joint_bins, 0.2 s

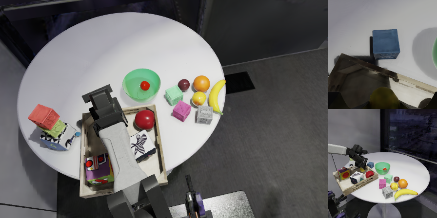R joints 11 123 99 -27 -2 -3, 519 108 50, 61 16 -77, 26 -97 0, 46. Camera 150 1 766, 47 -12 -88, -25 -97 0

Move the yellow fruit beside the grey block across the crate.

128 128 128 128 128 128 135
